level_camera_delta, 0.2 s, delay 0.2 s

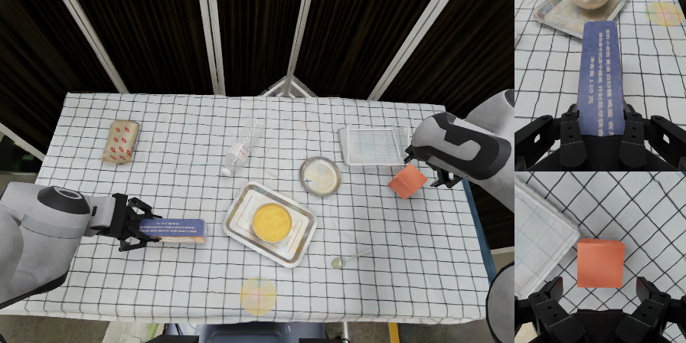R 494 726 309, 0 100 0, 66 0 -75, 85. L -242 772 151, 65 76 -1, -1 0 -100, 40. Camera 843, 4 92 39, 100 -4 0

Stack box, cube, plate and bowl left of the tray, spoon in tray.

R502500499499500500501 L500500500500500500460
